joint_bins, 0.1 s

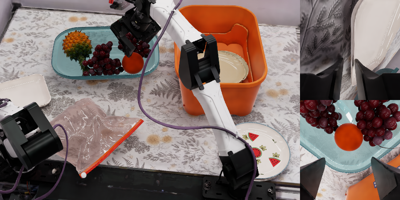R joints 37 141 147 -67 -9 -15, 429 42 142, 28 39 -88, 81 -58 0, 87. L joints 46 43 8 -15 7 -76, 185 413 19, 53 36 -77, 68 37 64, 20. Camera -694 -139 1145, 66 8 -74, 12 -99 0

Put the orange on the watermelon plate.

128 125 121 135 133 150 255 131 110 134 103 130 130 58
